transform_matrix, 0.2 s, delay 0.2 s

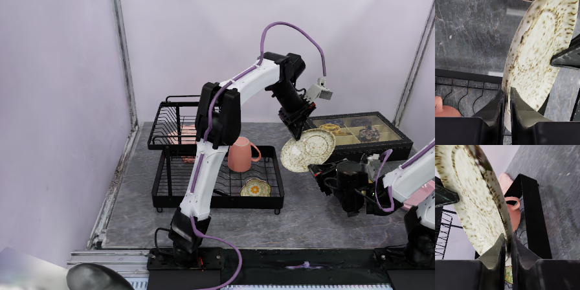R 216 -65 156, 99 8 -8, -3 -44 -90, 5. L 295 -23 221, -1 -57 -82, -98 -15 12, 4. Camera -625 226 790, 83 -1 -55, 0 -100 0
right matrix: 0.108 -0.034 0.994 0.216 -0.893 -0.443 0.082 -0.065 0.438 -0.896 -0.078 0.156; gripper: 0.005
left matrix: 0.193 -0.981 -0.013 0.295 -0.806 -0.151 -0.572 -0.023 0.559 0.121 -0.820 0.221; gripper: 0.004

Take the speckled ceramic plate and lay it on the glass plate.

right matrix: 0.115 -0.029 0.993 0.216 -0.897 -0.432 0.091 -0.064 0.426 -0.902 -0.076 0.158; gripper: 0.000
left matrix: 0.195 -0.981 -0.016 0.294 -0.801 -0.150 -0.580 -0.024 0.566 0.126 -0.815 0.221; gripper: 0.036
